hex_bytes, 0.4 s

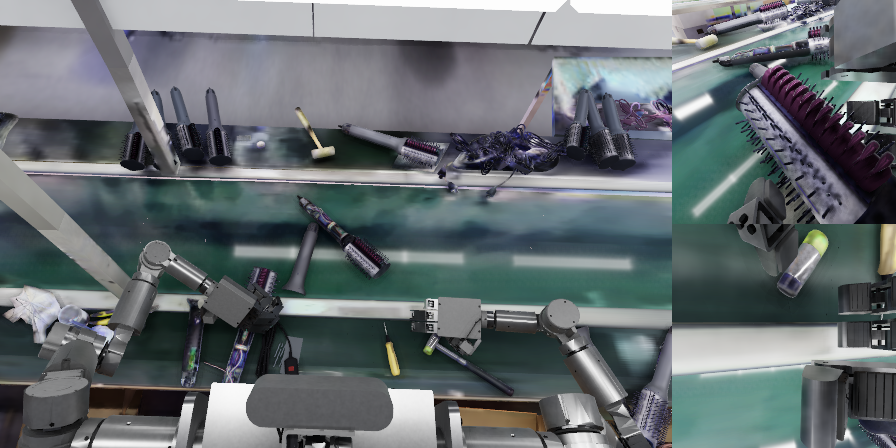R 298 1159 322, 3 100 7, 81 2 -59, 47, tips -59 -63 139, -70 -116 136, -46 -136 136, -6 -90 64. L -203 1160 403, 9 78 61, 98 5 -21, 79, tips -58 68 138, -81 169 130, -46 169 130, -11 105 33. Camera 1227, 2 87 48, 100 -2 0

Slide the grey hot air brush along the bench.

8198016CD8008008009998008008008008008008008008008008008007A288B7B181280D7BE9CB800800800800800800800800800800800800
